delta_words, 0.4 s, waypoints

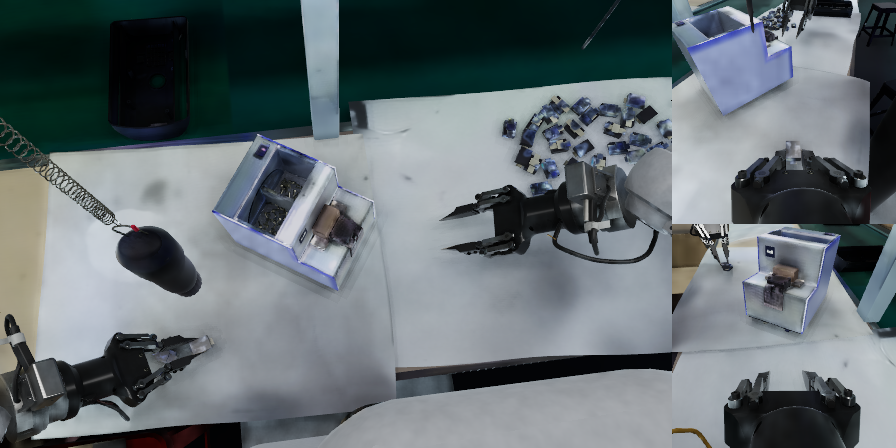R 162 829 233, -75 67 0, 0 0 100, 42. L -193 836 72, 69 64 33, 43 0 -90, 18. Camera 879, 0 96 29, 100 0 0

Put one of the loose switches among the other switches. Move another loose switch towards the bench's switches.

R left 33 up 1 near 50 ccw 3 tipleft 1 open 1 L right 55 down 1 near 7 cw 9 close 17
